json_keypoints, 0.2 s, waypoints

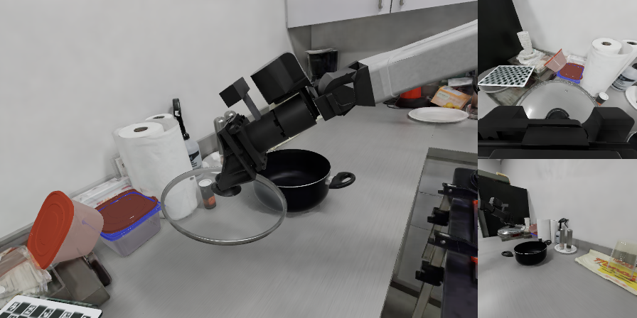R 548 312 240, 76 46 -46, 50 -87 -4, 42. Camera 249 592 483, 61 -65 -44, -77 -63 -13
{"arm": {"points": [456.4, 257.4, 295.2, 532.5, 339.2, 241.7, 563.2, 285.7, 239.1]}}

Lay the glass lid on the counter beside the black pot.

{"arm": {"points": [458.5, 263.3, 187.1, 539.7, 319.1, 117.9, 549.4, 301.6, 118.1]}}
